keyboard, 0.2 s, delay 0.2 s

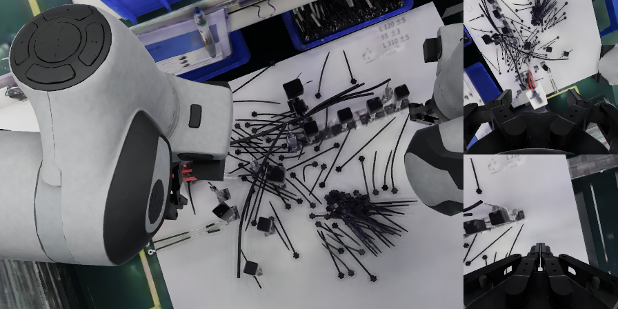R 179 885 279, -2 100 9, 100 2 4, 1. L -172 643 165, -1 100 0, -9 0 -100, 85. Camera 955, -17 95 26, 99 17 0

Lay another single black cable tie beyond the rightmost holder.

R> a25 f2 s9 k2 e10 z11
